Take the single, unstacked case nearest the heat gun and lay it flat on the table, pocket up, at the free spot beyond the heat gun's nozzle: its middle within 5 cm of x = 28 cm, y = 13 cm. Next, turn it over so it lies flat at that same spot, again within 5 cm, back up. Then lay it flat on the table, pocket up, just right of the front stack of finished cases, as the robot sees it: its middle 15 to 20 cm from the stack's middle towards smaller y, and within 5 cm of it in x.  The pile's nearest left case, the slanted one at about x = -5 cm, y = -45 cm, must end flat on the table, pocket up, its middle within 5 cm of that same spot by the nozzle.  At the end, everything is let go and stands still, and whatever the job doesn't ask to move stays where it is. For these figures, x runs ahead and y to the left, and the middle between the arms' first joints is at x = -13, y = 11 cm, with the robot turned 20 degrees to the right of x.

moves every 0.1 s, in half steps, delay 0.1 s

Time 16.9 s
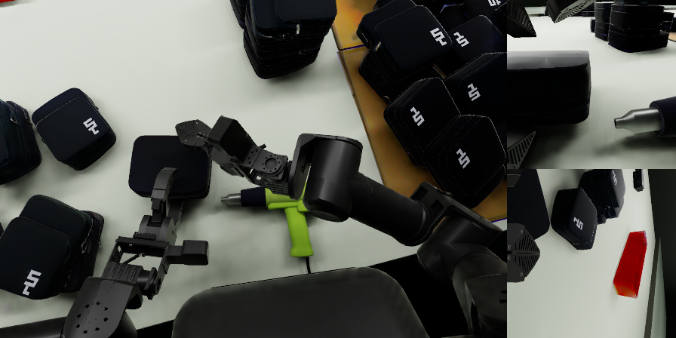C576 R460664310422543545550500587000e587647248 L456683287509548587496588452106e383620202

R486530505 L497506488
R492516502 L498504496e501502488
R496504500 L498504496e501502488
L496506496
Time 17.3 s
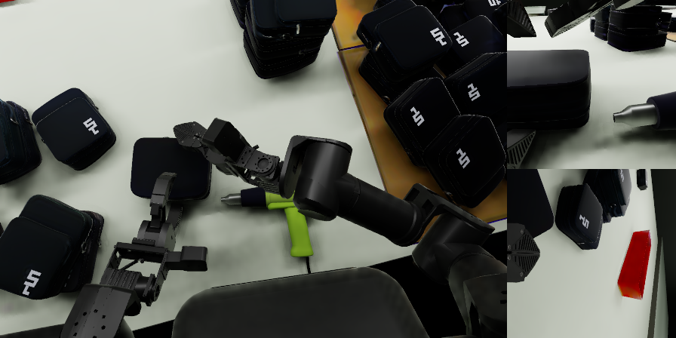C576 R457670311422544545550501587000e585648248 L456683285509548587496587452106e382619201

L498504498
hold
hold
hold
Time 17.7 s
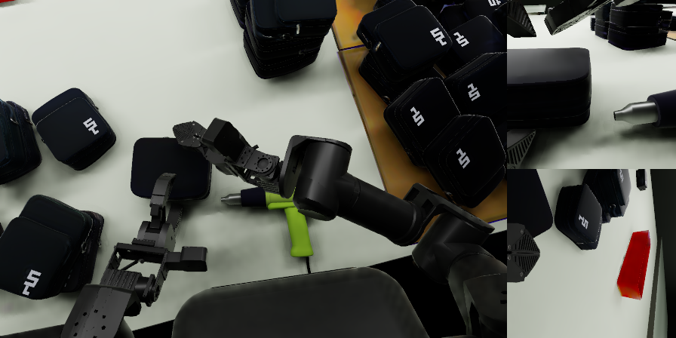C576 R457669312422544545550500587000e585648248 L456683285509549587496587451106e382619200

hold
hold
R499506488 L500498498502500500500
R495512476 L500496496504498500500
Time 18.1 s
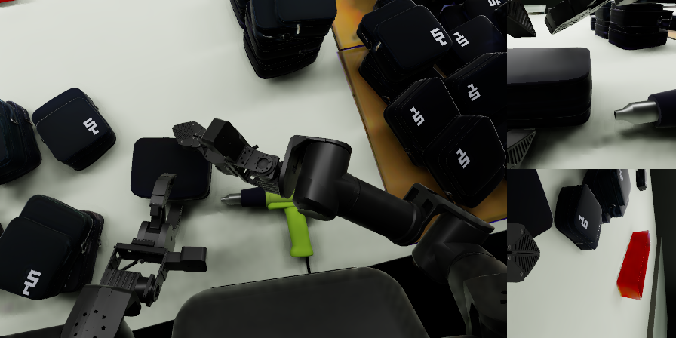C576 R457669311422543545550500587000e585648247 L456683285509548587496587452106e383620200

R499528476 L498494494506496500500
R503540484 L502494492508494498500
R508546492 L502494490510494498500
R508540494 L505494488508494498500
